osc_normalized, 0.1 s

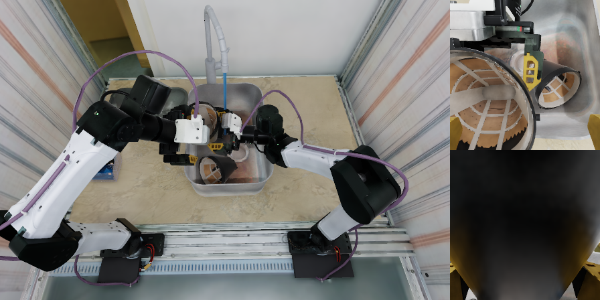R 298 39 231, 17 98 -11, 95 -13 29, 76. L 223 82 313, 29 -56 -78, -93 4 -37, 91. Camera -119 0 849, 49 0 -87, -1 -100 -1

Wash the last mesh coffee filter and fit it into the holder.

[0.000, 0.000, 0.000, 0.000, 0.000, 0.000, 0.23, -0.019, 0.046, 0.060, 0.002, 0.003, 0.018, -1.00]
